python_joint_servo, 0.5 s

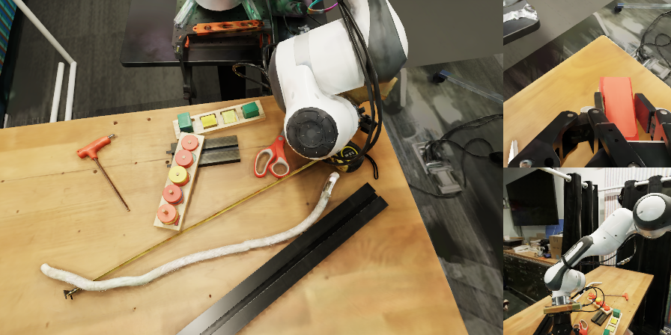R joints -5 44 29 -105 20 113 41, 425 315 62, -63 40 -66, 53 85 0, 31. Camera 864 103 642, -45 0 -89, -2 100 1
arm.servo_j([-0.084, 0.765, 0.498, -1.834, 0.342, 1.978, 0.721])
arm.gripper.move(0.031)

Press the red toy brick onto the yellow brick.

arm.servo_j([-0.080, 0.769, 0.494, -1.828, 0.335, 1.975, 0.725])
arm.gripper.move(0.050)
